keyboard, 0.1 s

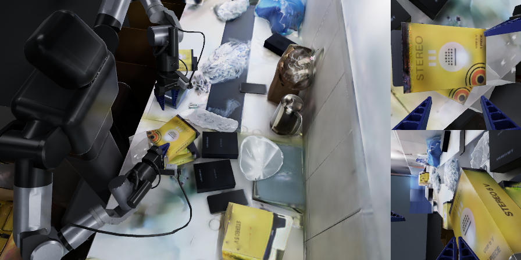R -110 947 548, 49 28 83, 1 95 -32, 5. L -109 868 687, 2 87 -50, -65 -36 -66, 57. Camera 1159, 0 84 55, 100 0 0

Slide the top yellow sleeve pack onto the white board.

R> d7 w2 k2 q2 x1 L> a6 f12 w1
